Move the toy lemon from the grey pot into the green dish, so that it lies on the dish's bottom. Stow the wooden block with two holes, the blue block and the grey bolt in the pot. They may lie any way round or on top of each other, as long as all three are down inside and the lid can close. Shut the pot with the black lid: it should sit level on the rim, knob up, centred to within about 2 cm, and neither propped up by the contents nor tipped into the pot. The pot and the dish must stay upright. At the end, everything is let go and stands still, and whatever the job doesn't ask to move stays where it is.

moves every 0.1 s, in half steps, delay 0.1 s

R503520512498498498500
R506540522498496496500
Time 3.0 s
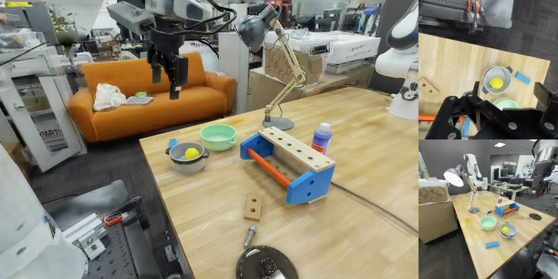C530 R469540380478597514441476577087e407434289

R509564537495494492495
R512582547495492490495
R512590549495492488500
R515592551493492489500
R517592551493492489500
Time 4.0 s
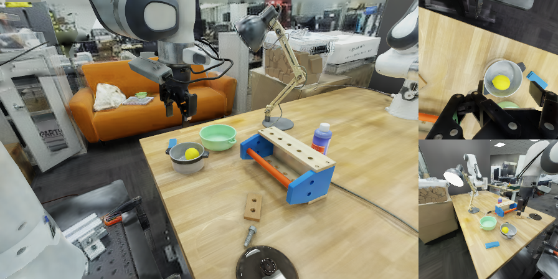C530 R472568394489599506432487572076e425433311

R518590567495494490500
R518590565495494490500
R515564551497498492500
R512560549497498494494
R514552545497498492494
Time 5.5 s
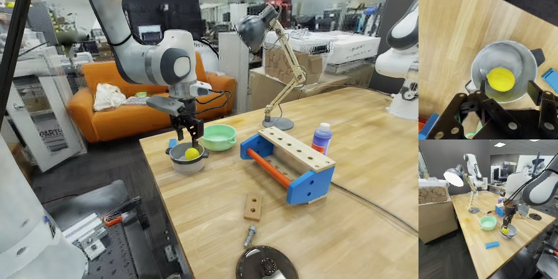C530 R476594409498600500426498567070e444444337

R511510513
R511506511
R511502509
R509500509
R509500507
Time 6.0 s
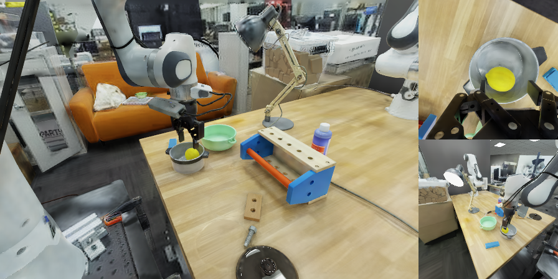C530 R476596410498600500426498567070e445445338

R507500505
R504500504
hold
hold
hold
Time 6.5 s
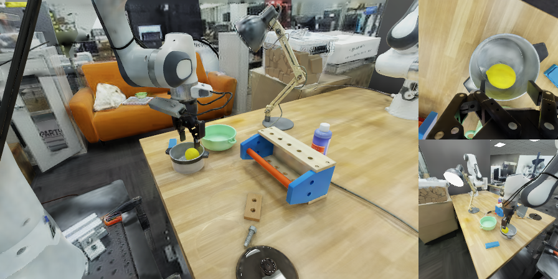C530 R477596411499600500426499568070e445446339

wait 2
R502518504500498498500
R507534505
R505552506
R503562506
R502562504
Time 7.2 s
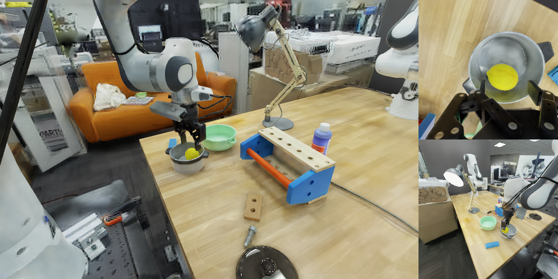C530 R478600412500600500426500567070e446448341

R500556502
R500538498
R497524494
R498510496
hold
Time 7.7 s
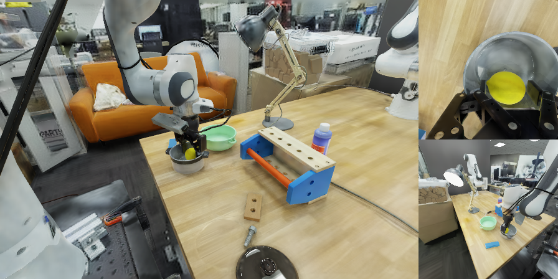C530 R477609411500600500426500567070e449453347

hold
hold
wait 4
R500496498498500500460
R500496498498500500460
R500496498498500500460
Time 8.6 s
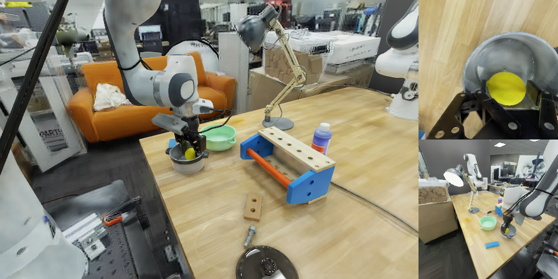C530 R477609411500600500426500567063e449453347

R500496498500500500460
R500498498498500500460
R500498498498500500460
R500498498498500500460
hold
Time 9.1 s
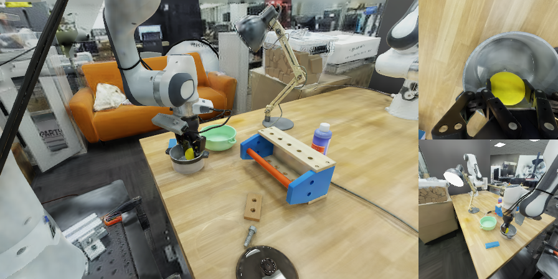C530 R477609411500600500426500567053e449453347

hold
hold
hold
R498466496
R497436494
R495390492502496500490
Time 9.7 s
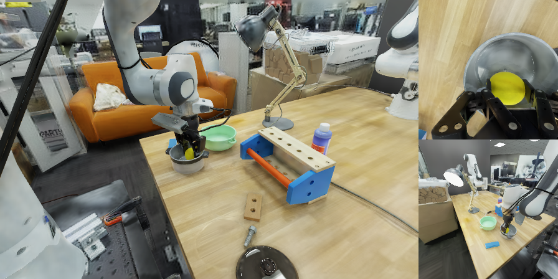C530 R477608411500600499426501567053e448452346

R491358491502492502490
R505384512502484504490
R523424532502478504490
R541468551502474504490
R537498549503480506490
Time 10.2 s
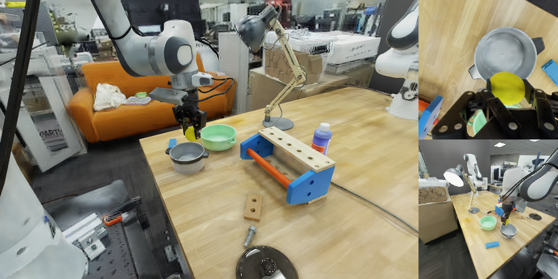C530 R480588414503600499422503563053e442444337

R544518560503478506490
R549530572503476508490
R556536585501472508490
R547536574501476508490
R551538578503476506490
